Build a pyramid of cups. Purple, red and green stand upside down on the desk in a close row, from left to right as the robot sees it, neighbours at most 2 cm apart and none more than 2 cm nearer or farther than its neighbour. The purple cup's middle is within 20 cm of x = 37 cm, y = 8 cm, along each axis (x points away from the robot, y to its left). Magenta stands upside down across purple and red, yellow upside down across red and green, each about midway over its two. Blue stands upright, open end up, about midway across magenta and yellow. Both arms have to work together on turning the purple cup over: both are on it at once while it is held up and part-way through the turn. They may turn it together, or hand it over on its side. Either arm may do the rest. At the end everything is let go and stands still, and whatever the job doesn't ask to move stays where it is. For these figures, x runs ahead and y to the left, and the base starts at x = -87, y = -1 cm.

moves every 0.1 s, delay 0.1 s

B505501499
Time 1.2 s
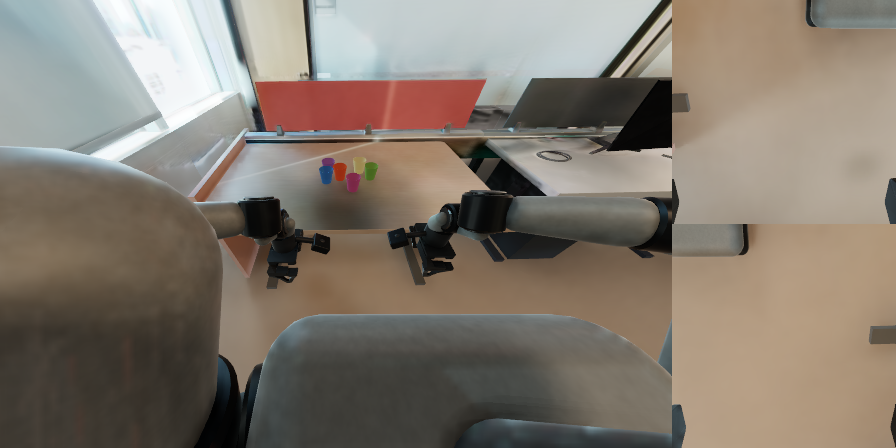C546 R559612322500600501499499600089e615526269 L469614319500600497502497400089e415526267

R501499502 B510501499
R501499502 B515502499
B518502500
B519503500
B519503500
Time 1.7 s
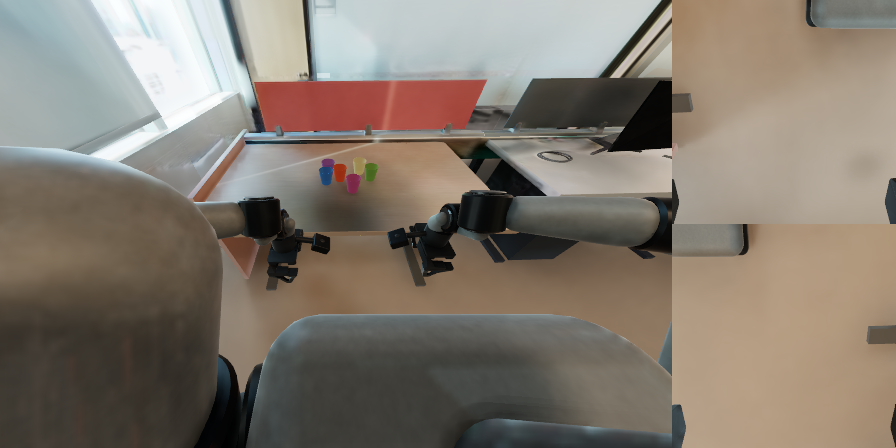C547 R556620323500600501500499600089e612534269 L467622320500600497501497400089e412534268

B519503500
B519503500
B519503500
B519503500
B519503500
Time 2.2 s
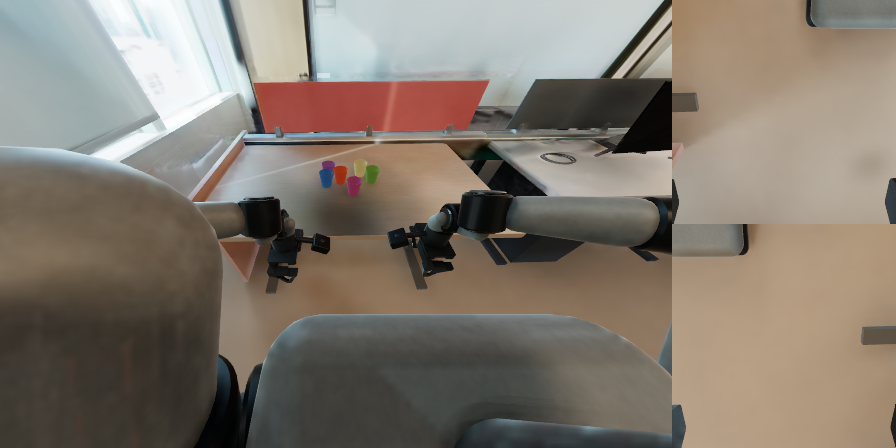C546 R557614324500600501500499600089e614528270 L468616320500600497501497400089e414528269

B519503500
B519503500
B519503500
B519503500
B519503500
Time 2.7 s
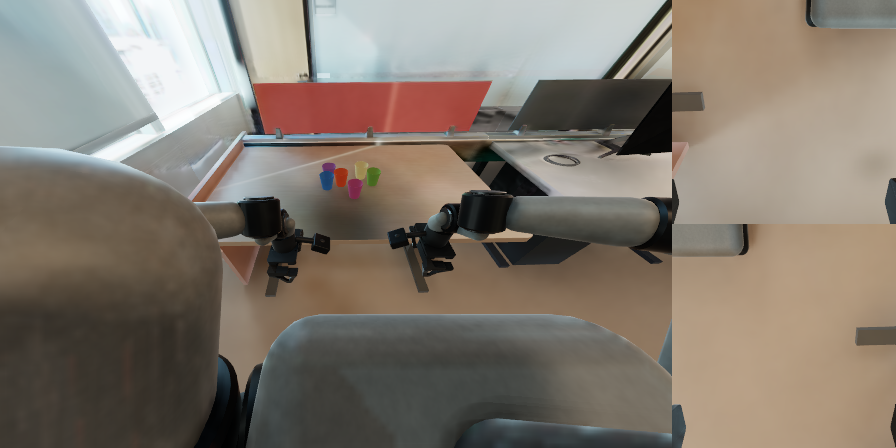C546 R559616322500600501500499600089e615530268 L469618319500600497501497400089e415530268

B519503500
B519503500
B519503500
B519503500
B519503500
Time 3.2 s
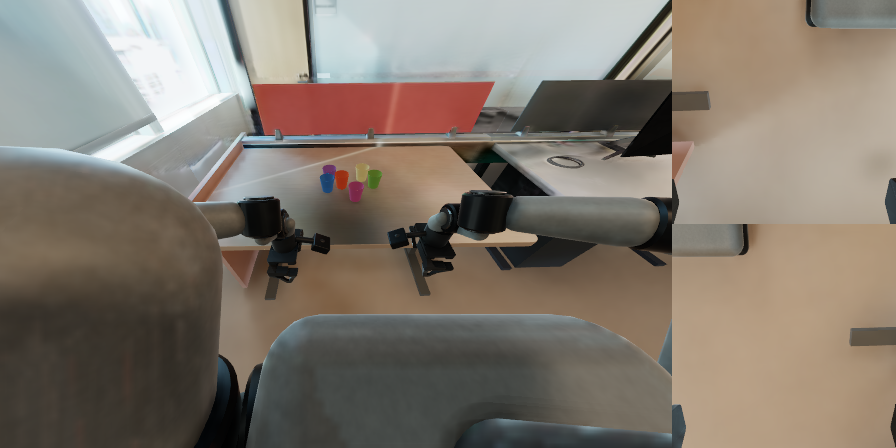C546 R557616326500600501500499600089e613530272 L467618322500600497501497400089e413530271

B519503500
B519503500
B519503500
B519502500
B519502500
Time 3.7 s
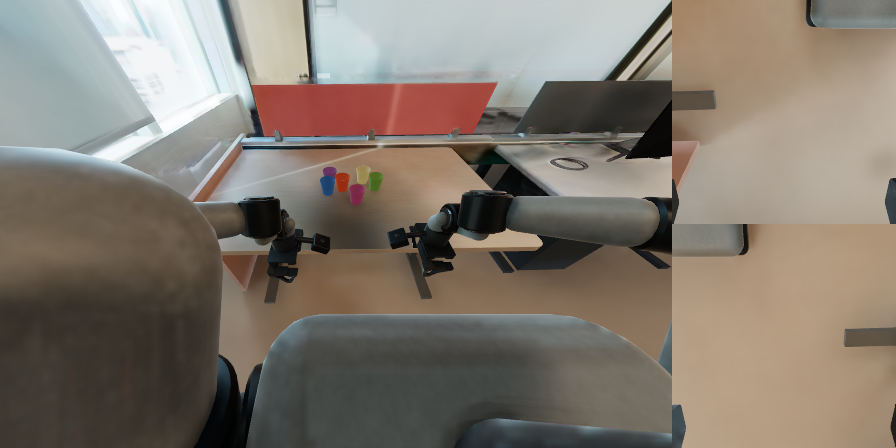C547 R559615323500600501499499600089e616529270 L470617320500600497502497400089e416529268

B519503500
B519503500
B519503500
B519503500
B519503500
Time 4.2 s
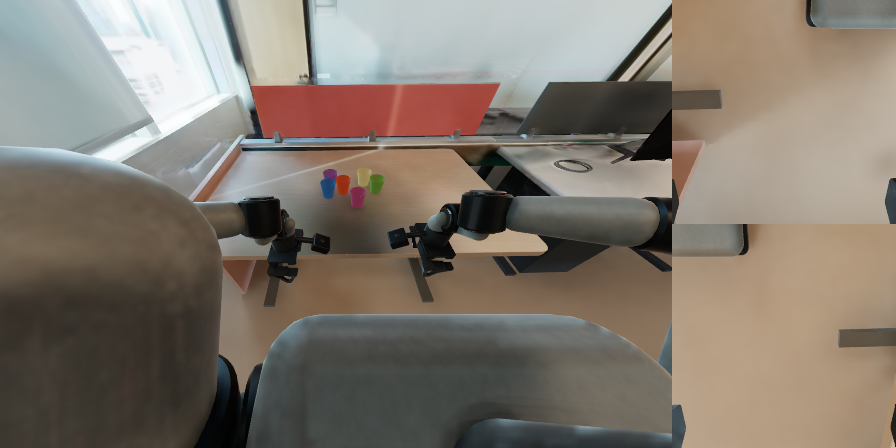C546 R559611322500600501499499600089e616525269 L470613318500600497503497400089e416525266

B519503500
B519503500
B519503500
B519503500
B519503500
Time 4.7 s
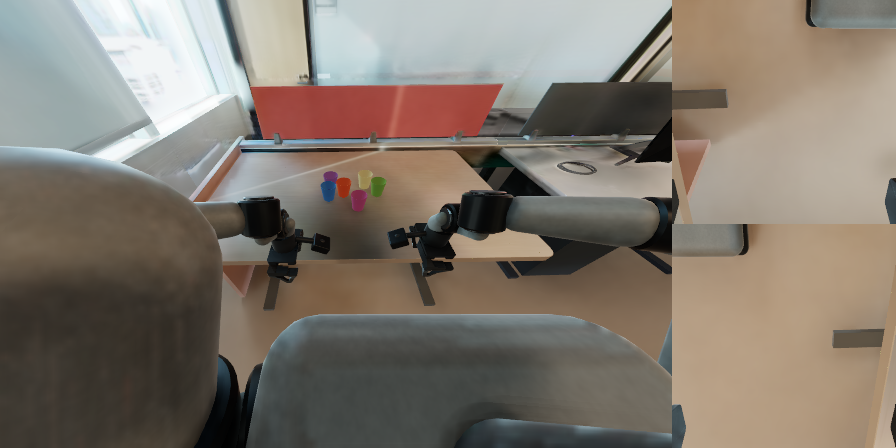C546 R557613322500600501500499600089e613527268 L467616320500600497501497400089e413527268

B519503500
B519503500
B518503500
B518503500
B519503500
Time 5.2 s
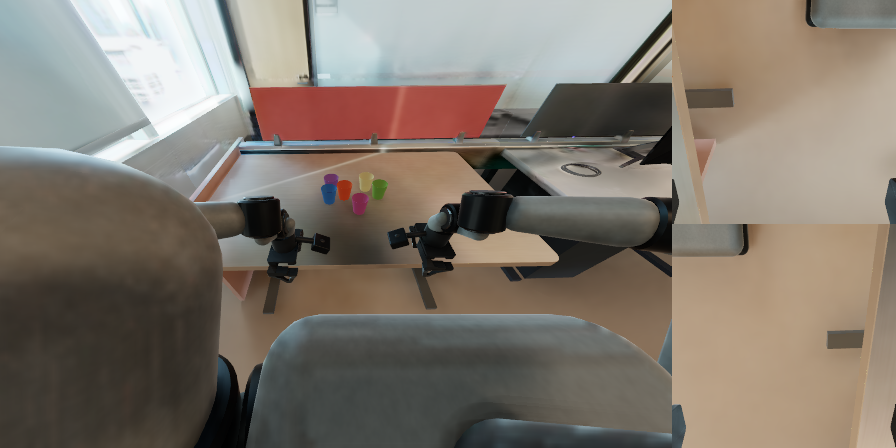C546 R560616328500600501500499600089e616530274 L470618325500600497501497400089e416530273

B519503500
B519503500
B519503500
B519503500
B519503500
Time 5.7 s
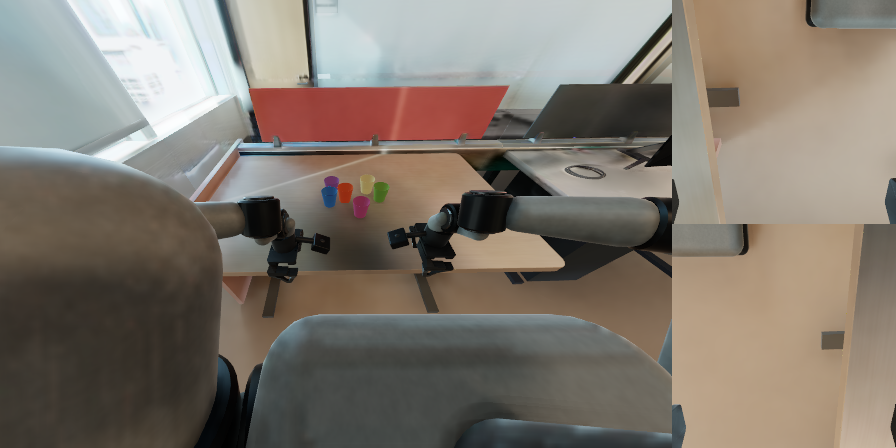C546 R558613325500600501498499600089e615527272 L468616320500600497503497400089e415527268

B519503500
B519503500
B519502500
B519502500
B519503500
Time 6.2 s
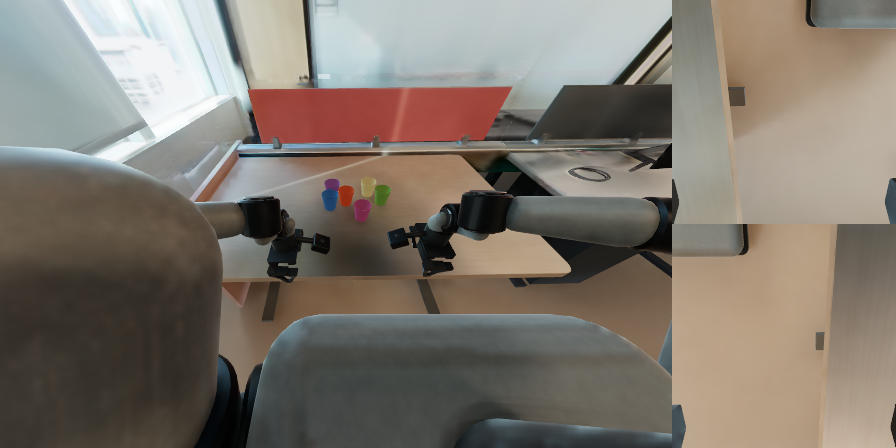C546 R560612324500600501501499600089e616526269 L471615322500600497500497400089e416526271

B519503500
B519503500
B519503500
B519503500
B519503500
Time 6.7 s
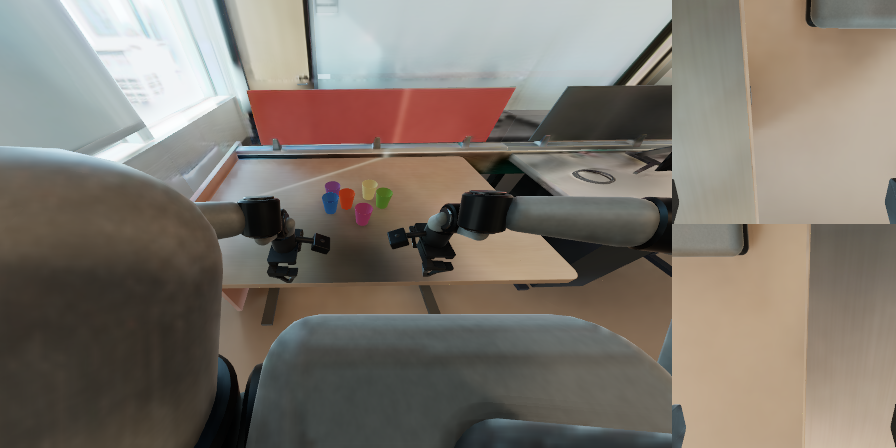C546 R560613322500600501500499600089e616527269 L470615319500600497502497400089e416527267

B519503500
B519503500
B519503500
B519503500
B519503500
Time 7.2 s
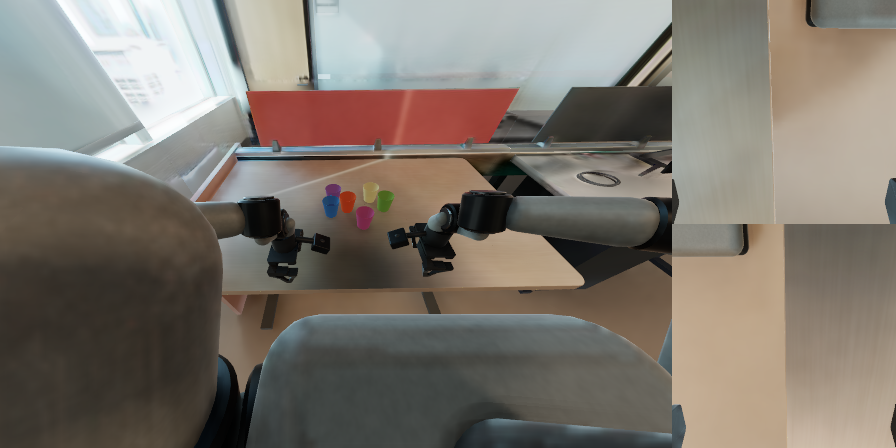C546 R559613324500600501500499600089e615527269 L469616321500600497501497400089e415527269

B519503500
B519503500
B519503500
B519503500
B519503500
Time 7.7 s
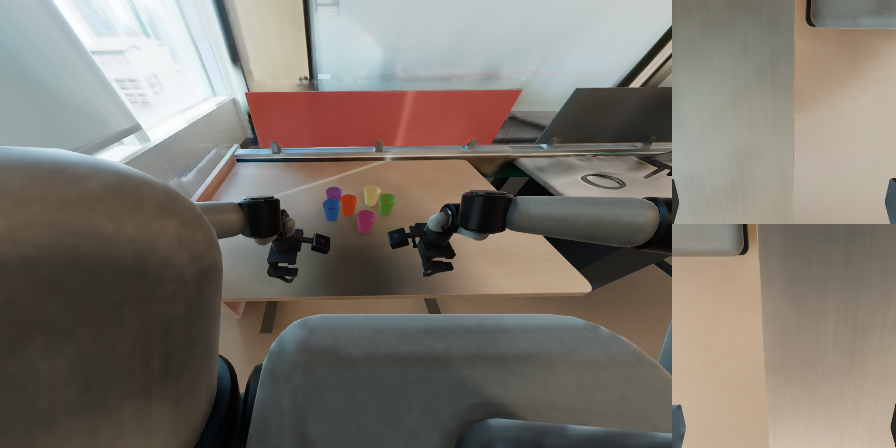C546 R558613322500600501500499600089e614527268 L469615319500600497501497400089e414527268

B519503500
B519503500
B519503500
B519503500
B519503500
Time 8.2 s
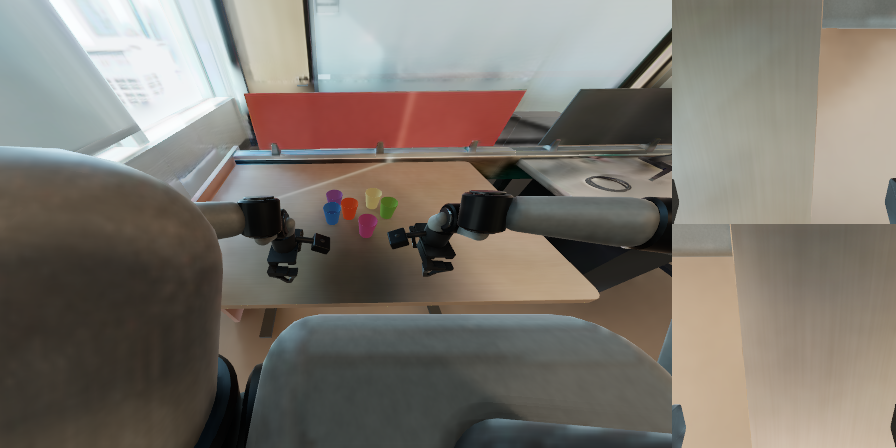C545 R558610324500600501501499600089e613524269 L468613321500600497500497400089e413524270

B519503500
B519502500
B519502500
B519503500
B519503500
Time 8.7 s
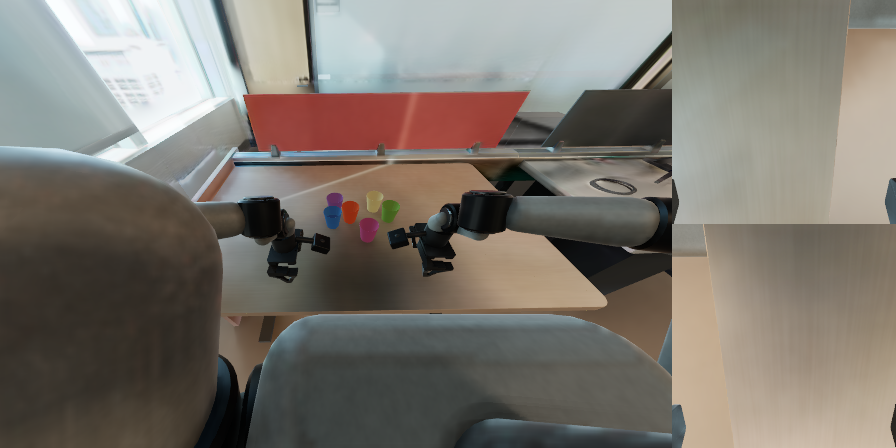C547 R560615322500600501499499600089e616529268 L470617317500600497502497400089e416529265

B519503500
B519503500
B519503500
B519503500
B519503500
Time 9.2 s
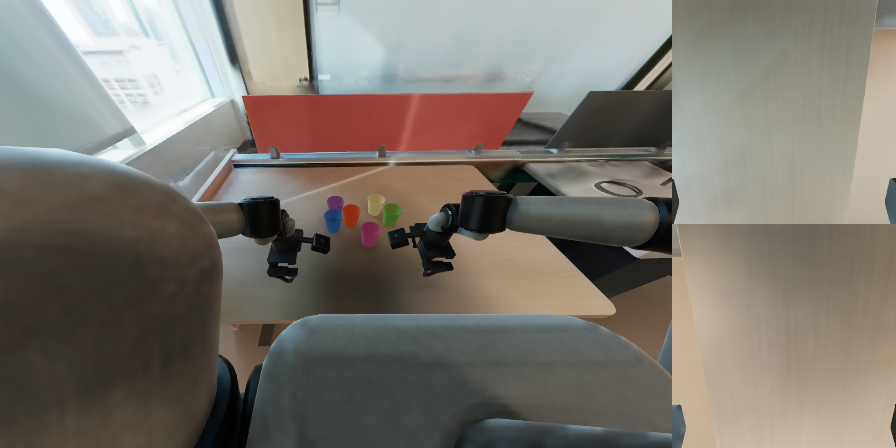C546 R557612323500600501501499600089e612526268 L467615321500600497500497400089e412526270

B519503500
B519503500
B519503500
B519503500
B519503500
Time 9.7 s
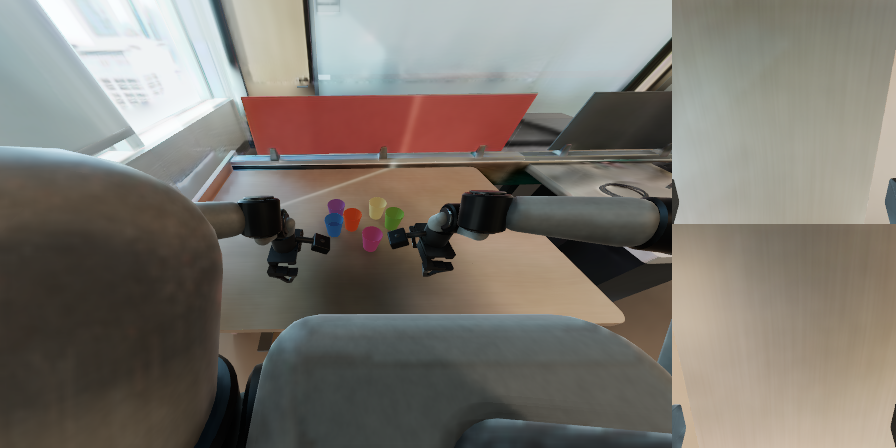C545 R557612327500600501498499600089e614526274 L467615322500600497503497400089e414526269

B519503500
B519503500
B519503500
B519503500
B519503500
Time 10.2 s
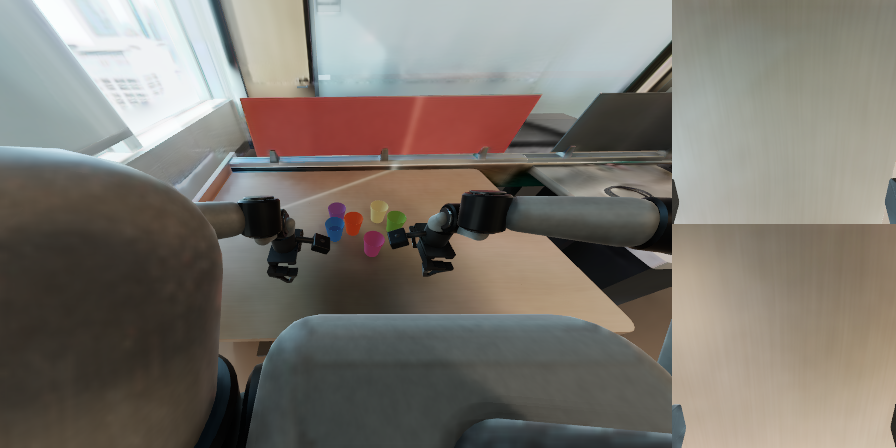C547 R558616321500600501500499600089e614530267 L468618318500600497501497400089e414529267

B519503500
B519503500
B519503500
B519503500
B519503500
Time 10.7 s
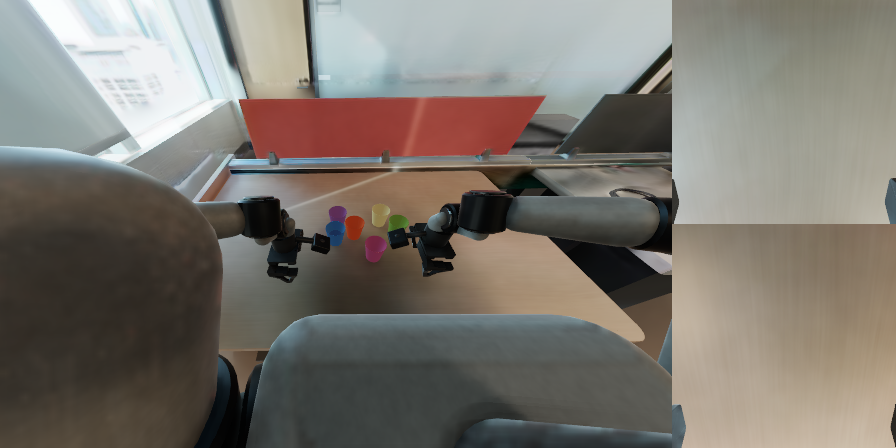C547 R557615321500600501500499600089e613529268 L467617318500600497501497400089e413529267

B519502500
B519502500
B519503500
B519503500
B519503500
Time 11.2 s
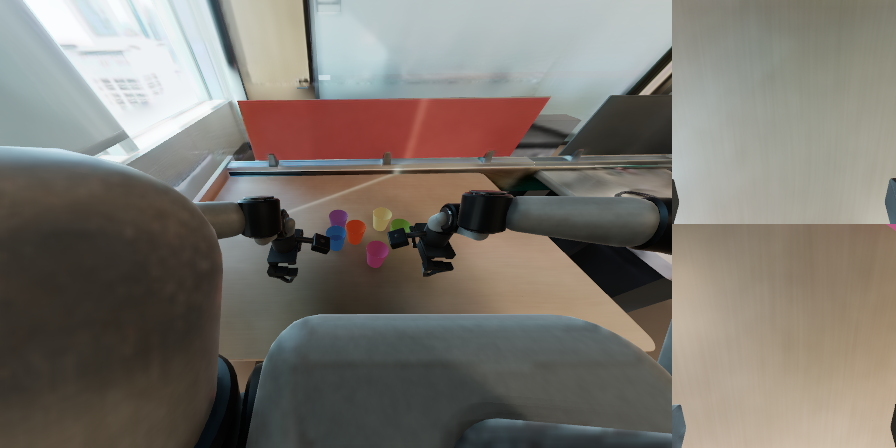C546 R559616322500600501500499600089e615530268 L470618318500600497502497400089e415530267

B519503500
B519503500
B519503500
B519503500
B519503500
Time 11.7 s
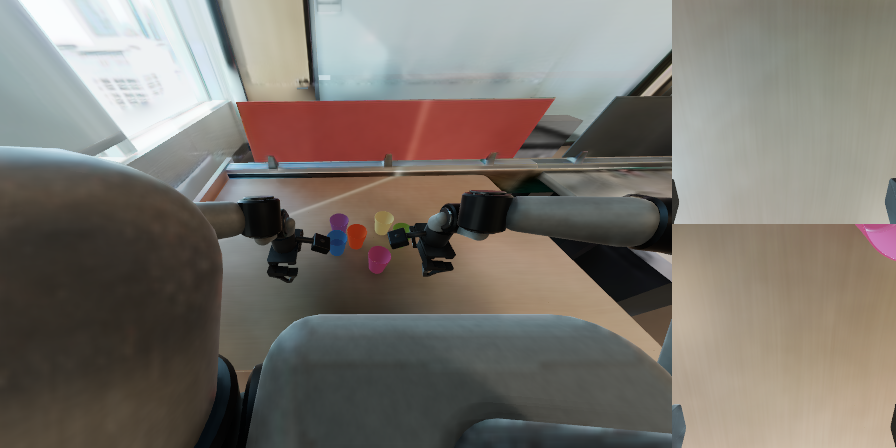C546 R559615323500600501500499600089e616529269 L470617319500600497501497400089e415529268

B519503500
B519503500
B519503500
B518503500
B518503500
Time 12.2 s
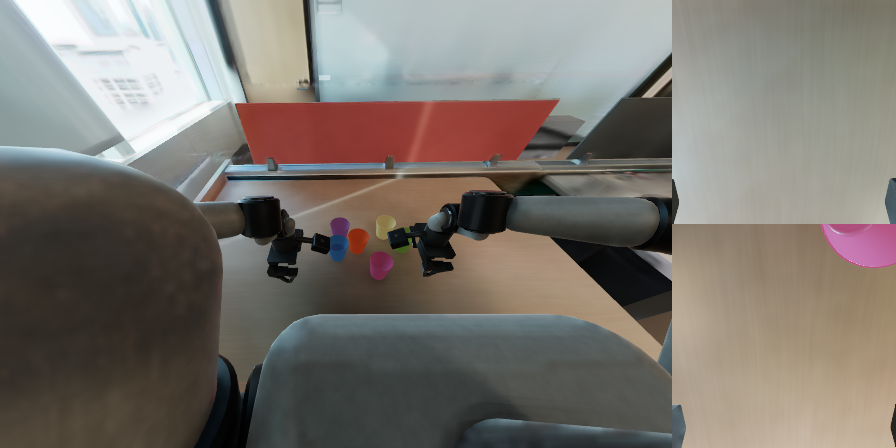C546 R558610322500600501500499600089e614524268 L468612318500600497502497400089e414524267

B518503500
B519503500
B519503500
B519503500
B519503500
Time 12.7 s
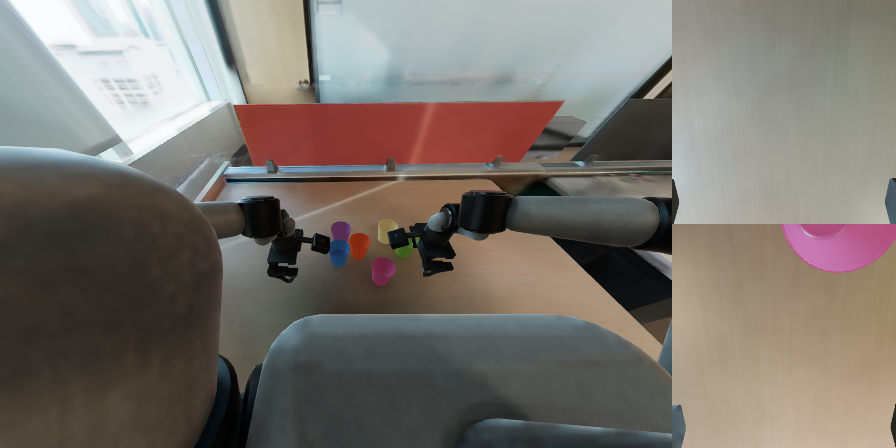C546 R562615322500600501500499600089e618529268 L472618319500600497501497400089e418529268

B519503500
B519503500
B519503500
B519503500
B519503500
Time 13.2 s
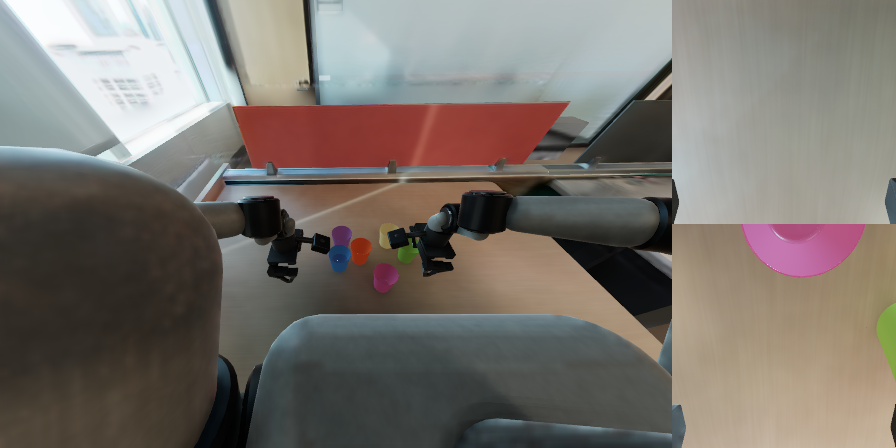C547 R558615323500600501501499600089e613529269 L468617321500600497500497400089e413529270

B519502500
B519502500
B514502500
B509502500
hold
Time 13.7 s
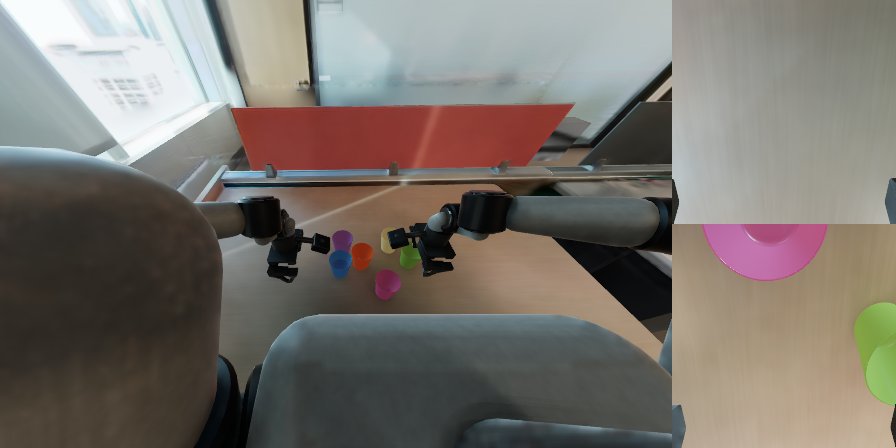C546 R559612324500600501500499600089e615526271 L469614321500600497501497400089e415526269

hold
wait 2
R492502507
R485505514
R477507522499500500495
R473507526499500500495
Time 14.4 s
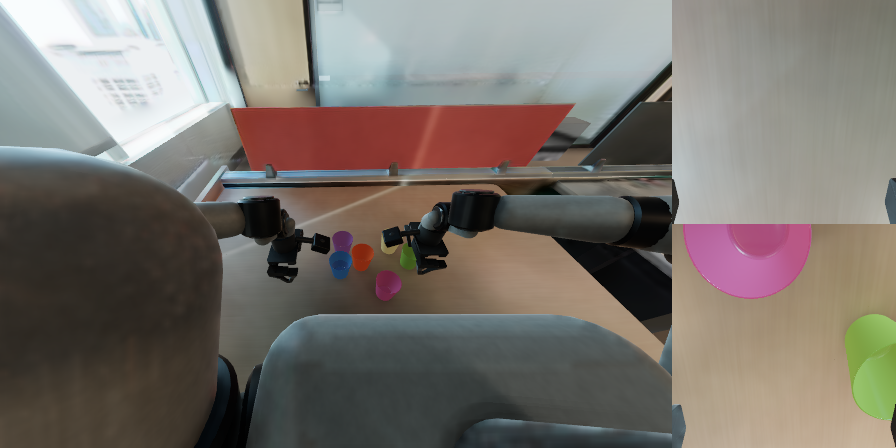C546 R555613327500600500500500600088e613529275 L469614321500600497501497400089e415526269

R471507526500499501491e479514532
R470506525500499501491e477512530
R472506525499500500491
R471507523499499500491
R471507524500499500491
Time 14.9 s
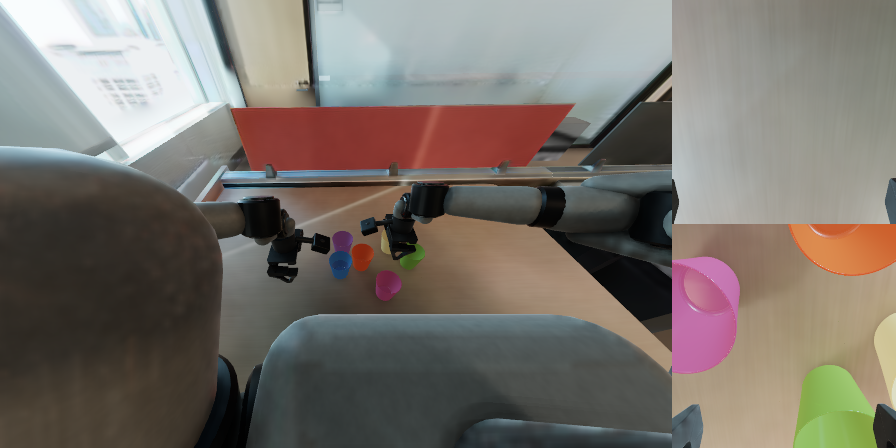C546 R542618339500600498500502600072e602537290 L469614321500600497501497400089e415526269

R471505526500500500491
R471506525499500501491
R471505526500500501491
R471506526500500500491
R469507524499499501491
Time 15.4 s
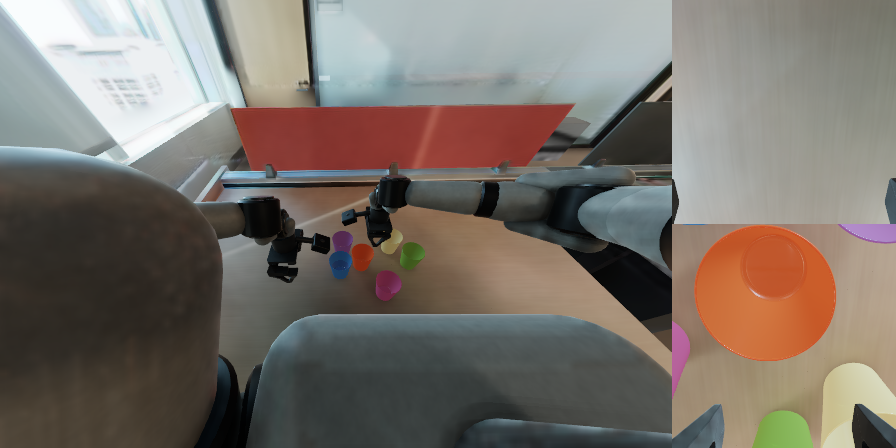C546 R530622352500600497501503600053e589543300 L469614321500600497501497400089e415526269

R468506524499499501491
R469506524499499501491
R469507522499499501491
R472507520499499501492
R476507517499499501495
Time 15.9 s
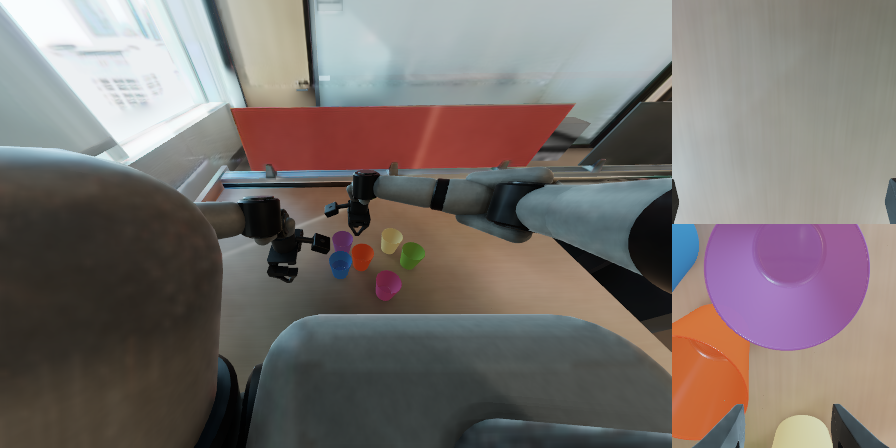C546 R517625365500600496501504600036e573547307 L469614321500600497501497400089e415526269

R480506513
R483505510
R486504508
R490502505
R493503504
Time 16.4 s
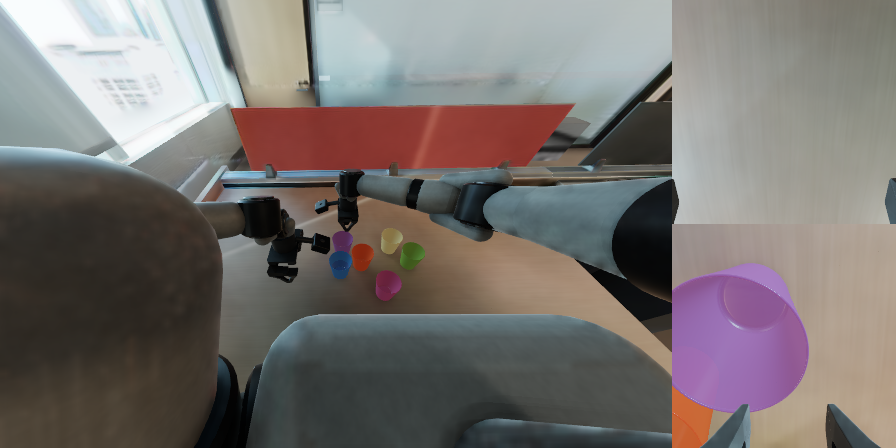C546 R509628371500600496500504600032e562549310 L469614321500600497501497400089e415526269

R495505504
R495505503
R495505502
R495504503499500500500
R496504503
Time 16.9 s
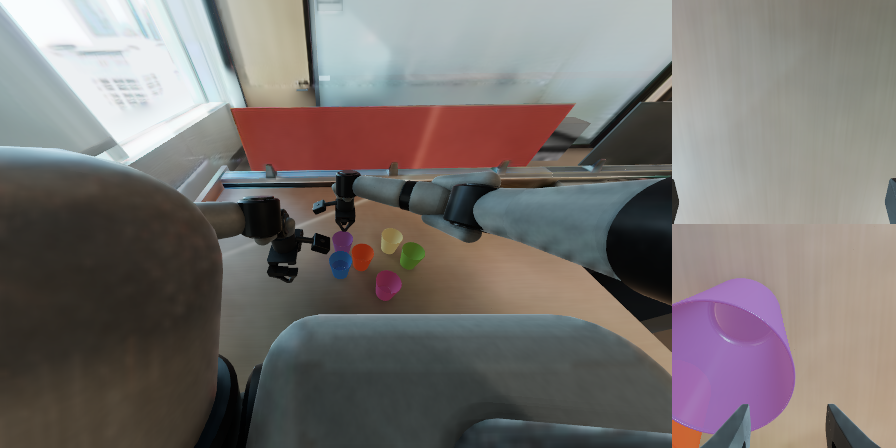C546 R507630372500600495500505600032e558550310 L469614321500600497501497400089e415526269

R496503502
R496501501
R498500500
hold
hold
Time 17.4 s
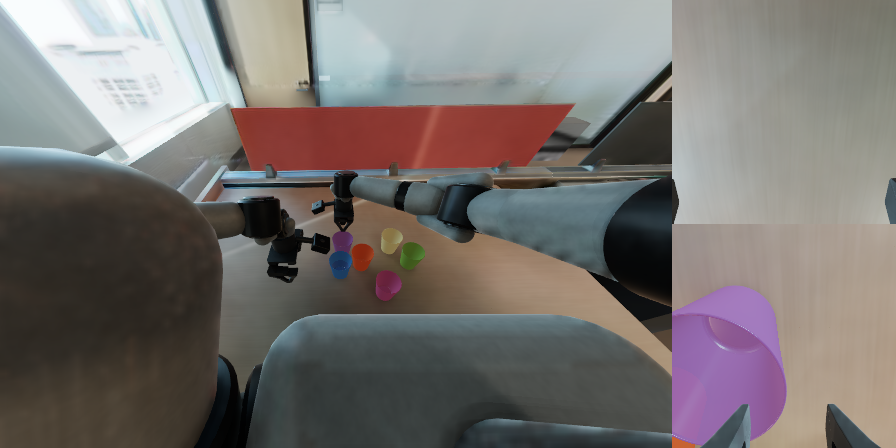C546 R506631373500600495500505600032e556551310 L469614321500600497501497400089e415526269

R498506498
R496511497
R497515496
R498515498
R499516499 Le504491502
R499516500 Le505489503
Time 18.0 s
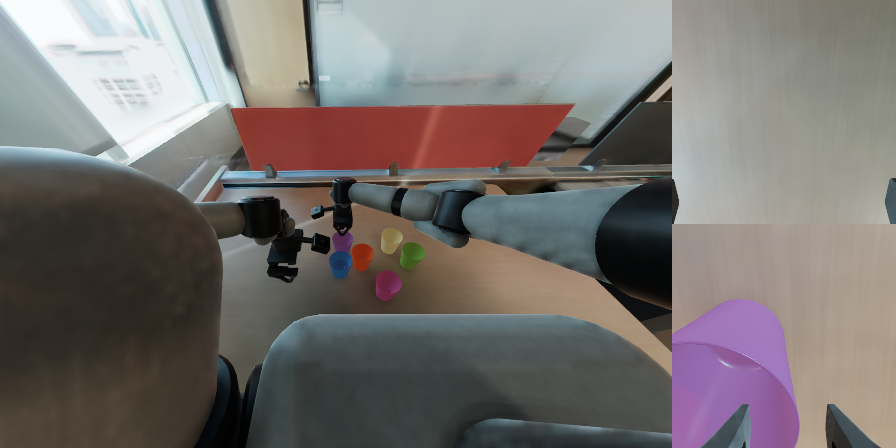C546 R506637372500600494500506600032e554554310 L469614320500600496502496400089e415526269

R499515500500500501495 L500498503
R498515500500500501495 L501499503
R499509500501500500491
R499504499501500500491
R499500501501500500491
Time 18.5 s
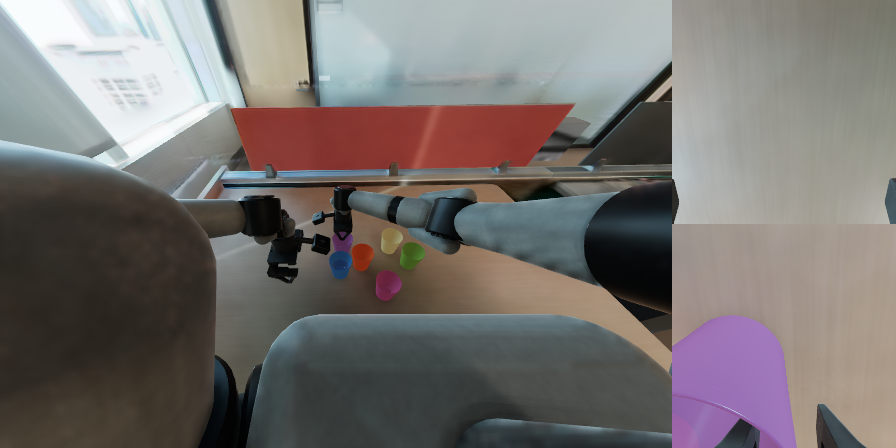C546 R506643371499600493500507600022e552557309 L469614321500600497501497400089e416523270

R499499501500500500491
R500500501500500500492
R500500501501500500494
R500500501500500500495
R500500500500500500495
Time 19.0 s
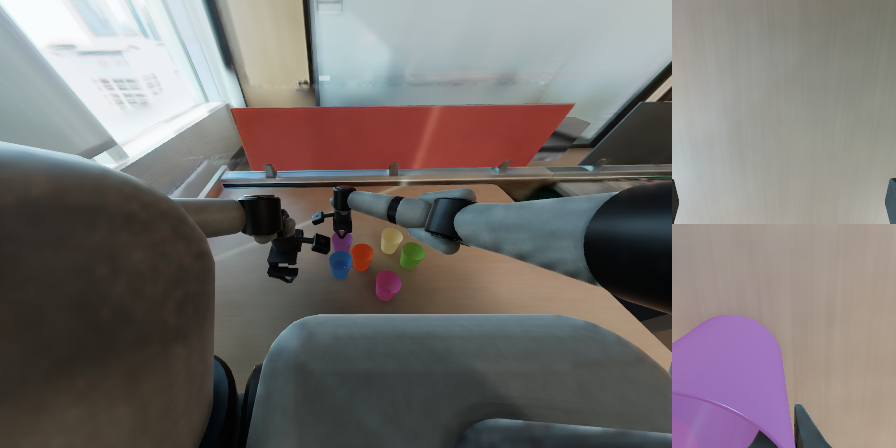C546 R505643371499600494500506600005e552557309 L469614321500600497501497400089e416523270

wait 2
R499500500500500500506
R499489500 L501500502500500496500
R500479500 L503500505500500493500
R500472500500499506500 L502499510501499488495
R503473499500500511500 L503500511501499484495e497492489
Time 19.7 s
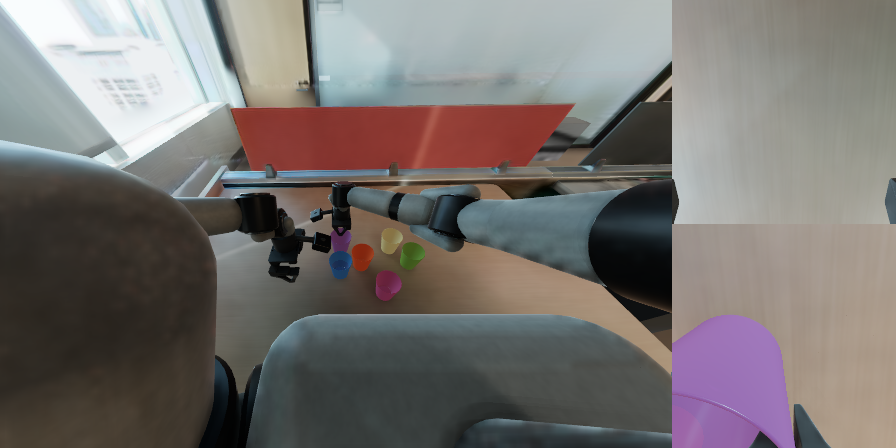C546 R503638371497600495499505600005e555556309 L472614322508600497499497400088e415523268

R508481499500501515500 L502501510500498483500e497493490
R509487500500502517500 L503499512500498483500
R506490499500501518500 L505498514501499482500
R505493496499501518500 L504501511500499482500
R504491496500501519500 L503502510500499483500
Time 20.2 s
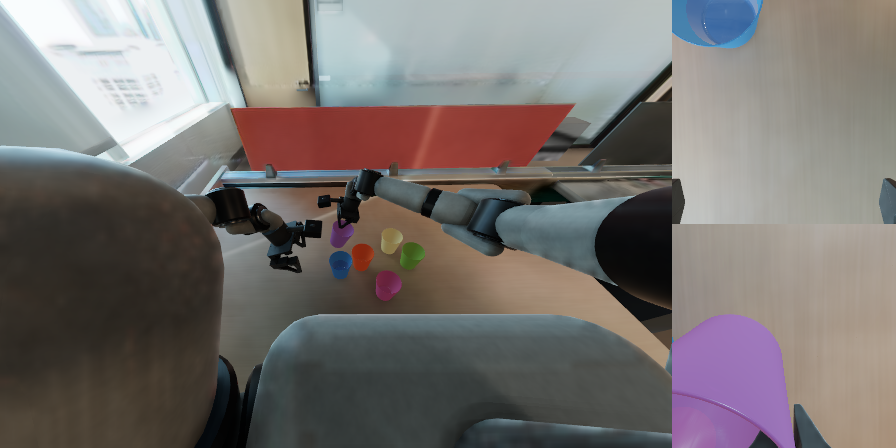C546 R504627371469595495498505600005e572557306 L476613327540592497499498400084e414522265

R504490497500500519500 L504501511500499483500
R504491496499500519500 L505500511500499482500
R504491496499501519500 L505501510499499482500
R503490495500501519500 L506501510499499482500
R502491495500501519500 L508501509499500482500
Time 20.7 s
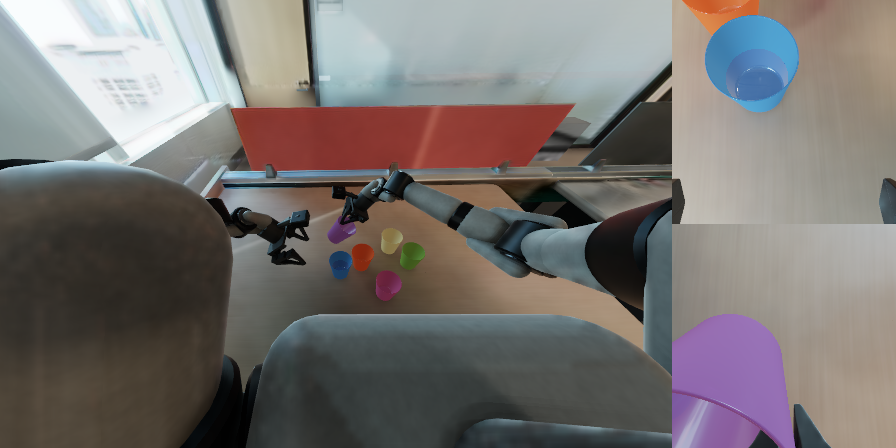C546 R504620370438578495496504600005e585564299 L478613334567574499500499400084e412528266

R503493493500500519500 L509501509500501481500
R504495491499500519500 L509501510500501481500
R505497488499500519500 L509501509499500482500
R505497487499500519500 L509500509499500482500
R505497486499500519500 L509500509500501481500
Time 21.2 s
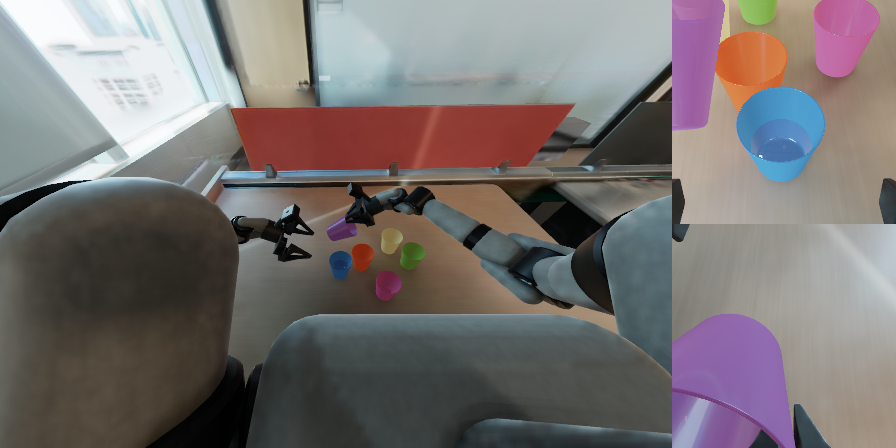C546 R506615366415552495496502600005e591573290 L482612339588548500500499400084e413540270

R505497486499500520500 L508501509500501481500
R505497487499500520500 L510501509499500481500
R505498487499500519500 L510501509500500481500
R505499489499500517500 L510500508500501484500
R503499490499500514500 L509501506500501487500
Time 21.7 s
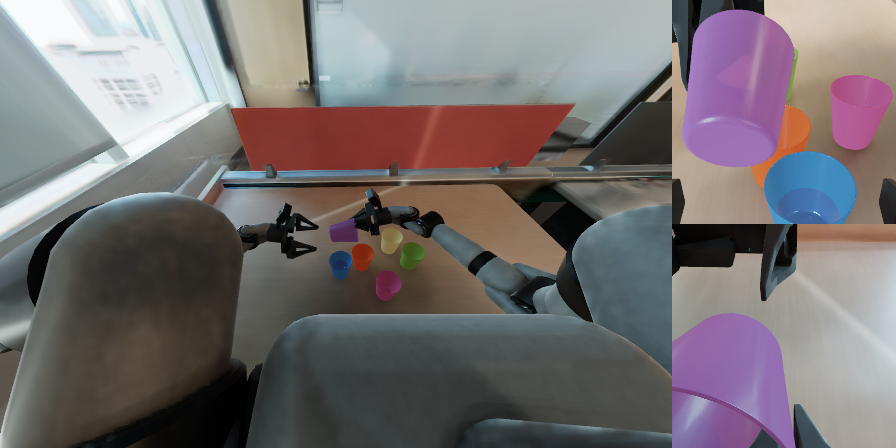C546 R508612360402521495495500600005e592583281 L486611345599517500500500400084e417556273

R502498493499500512500 L508499505500501489500
R501498495499500508500 L505499503500500493500
R501499498500501505500 L504500501500500497500
R501498498500500504500 L503500501501500498500
R501497498500500505500 L504499502
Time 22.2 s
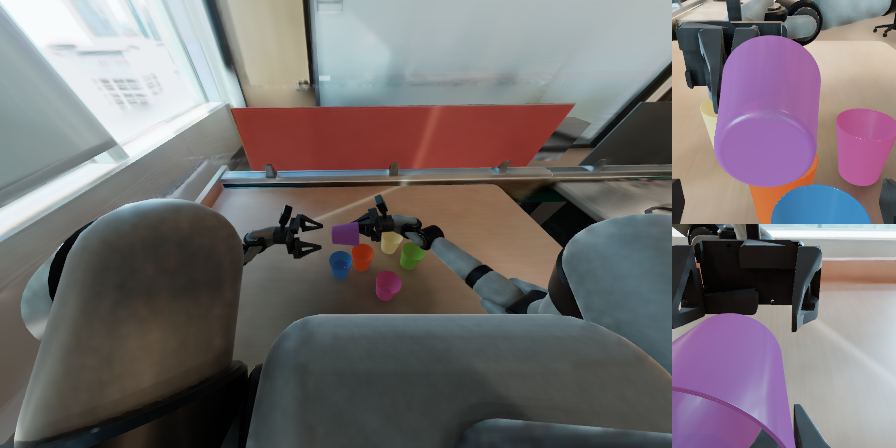C546 R509612357400506495495500600005e591587277 L489611347600504500500499400084e421564275

R502498499500500505500 L505500501500501498500
R501500498500500504500 L504500501500501498500
L502500500
hold
hold
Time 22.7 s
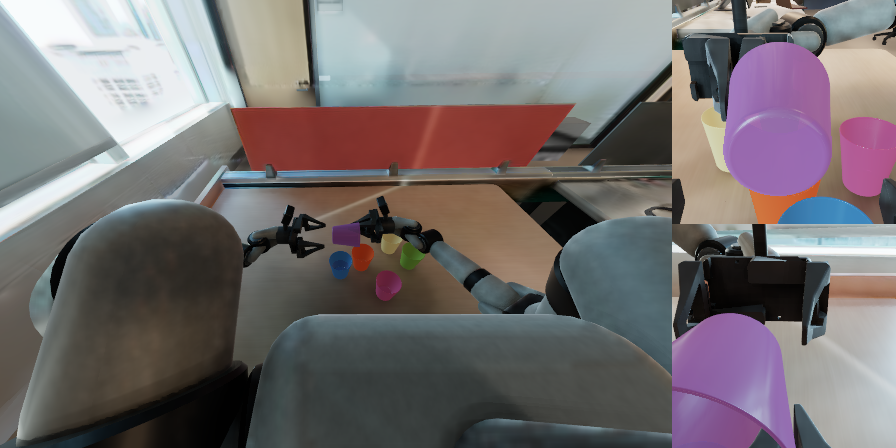C546 R509611357400501495495500600005e590589277 L491611348600501500500500400084e422566276

hold
hold
hold
hold
hold
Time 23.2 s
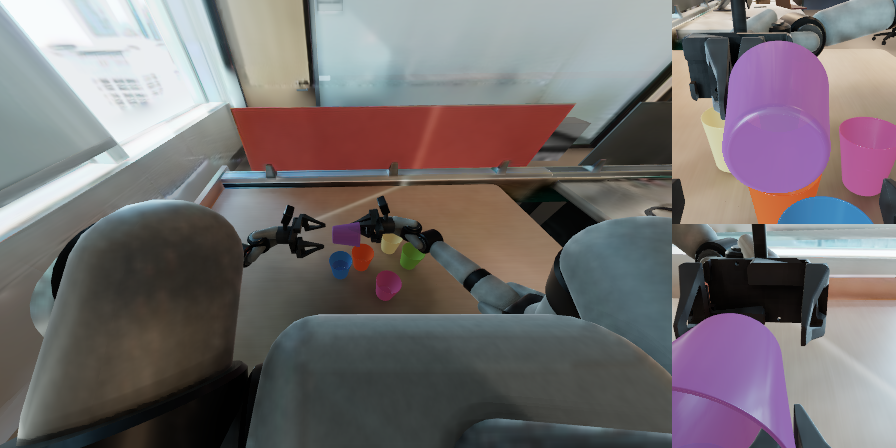C546 R509611357400501495495500600005e590589277 L491611347600501499499500400084e422566276

R496500500 L505499502500500498500
R491500500 L510499503500500496500
R487501500 L514499502500500496500
R485501500 L515500500
R485503498 L513500500500500500495
R486502499 L512501500500500501495
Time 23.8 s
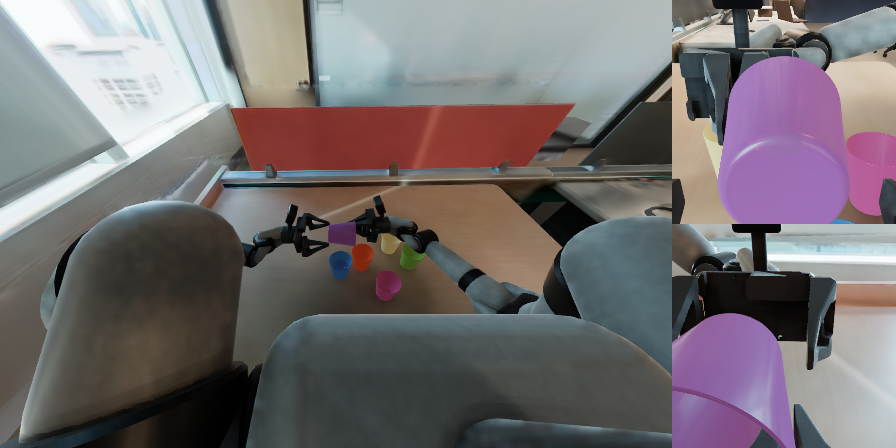C546 R505610357400499495495499600005e588590277 L495611349600497500500500400083e424568276

R491503499 L510501498499501500491
R495503499 L506501499499501500491
R498503500 L503500499500501501491
R498502499 L502501499500500501491
R498501499 L502501499499501501491
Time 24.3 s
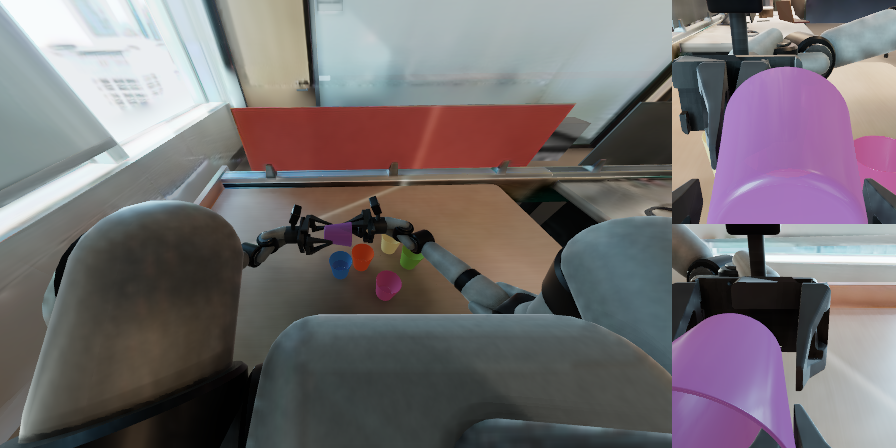C546 R503611357400499495495500600005e587590278 L497611349600496500500500400066e424569277

R498502499 L502501499499500500491
R498502498 L501501500500500500491
R498501498 L501501499500500500495
R498501498 L501501499500500500495
R498501498 L501501499500500500495
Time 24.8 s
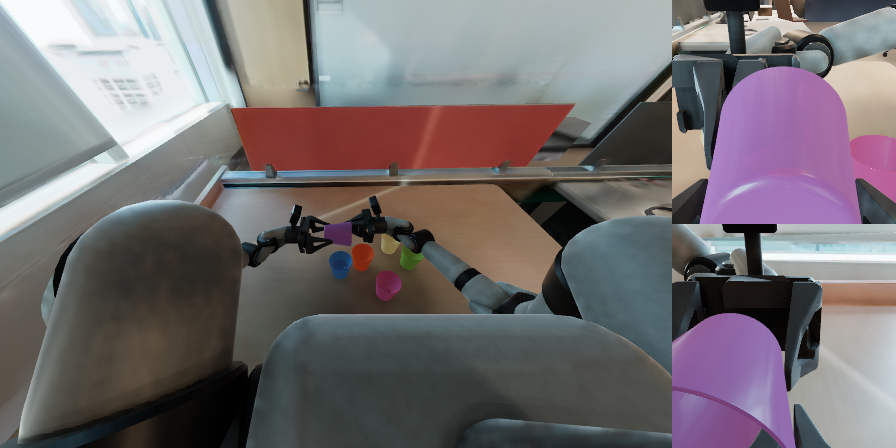C546 R503611357400499495495500600005e587590278 L497611349600497500500500400061e424569277

R499501499 L501500500500500500506
hold
hold
R499500499500500501528
R499500499500500501528
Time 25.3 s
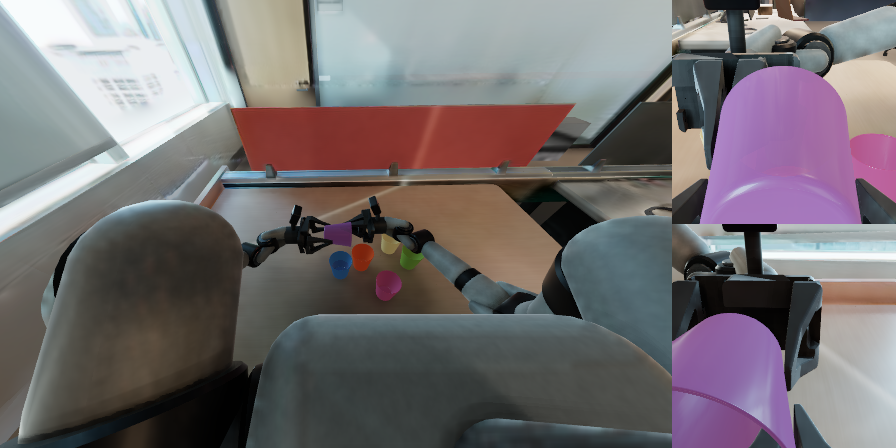C546 R503611357400500495495500600009e587590278 L497611349600497500500500400061e424569277

R501499502500501501518
R503499503
R503498502
R503499502
R502499502
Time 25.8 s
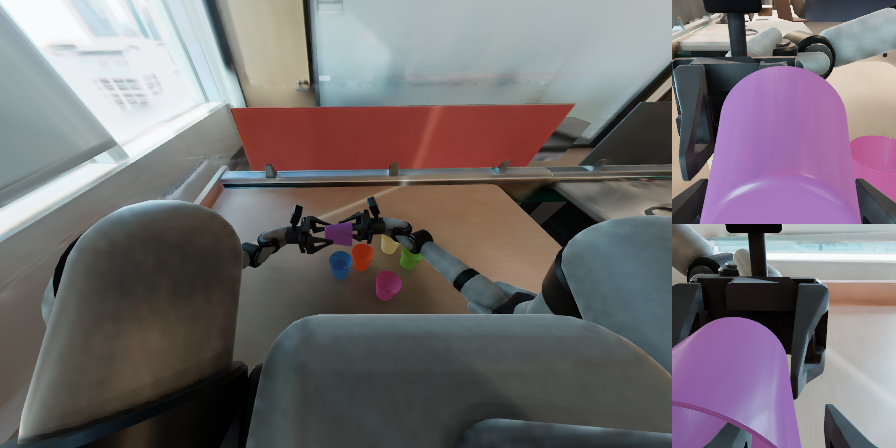C546 R502611356400499495495500600031e586590278 L498611349600497500500500400061e424569277

R507499501 L493500500
R513500501 L488500500
R516500501 L484501500
R516500500 L482500502
R512502498500500497500 L484502504501499503500
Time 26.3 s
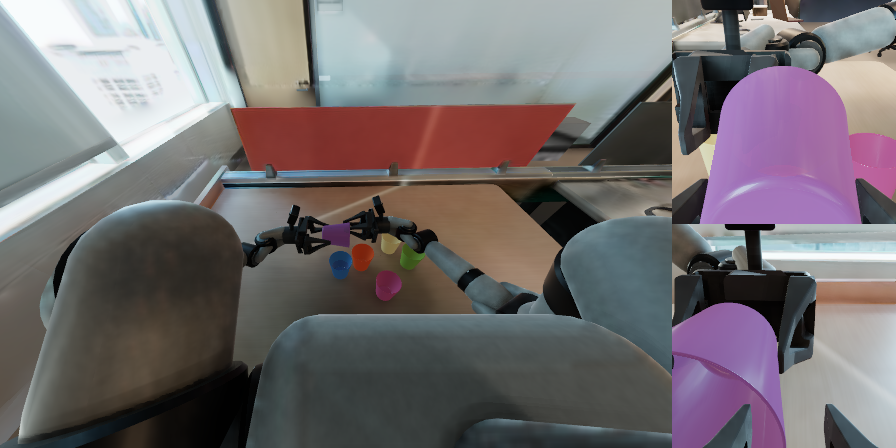C546 R506611357400499495495500600031e588589277 L495611348600497498498499400061e423568277

R509503497500500493500 L488504505500499507500
R507505495501500488500 L490505510500500513500
R506508493501500483500 L491506514501499518500
R506508492501500481500 L493506514501499520500
R506507492501501480500 L494507513500500520500
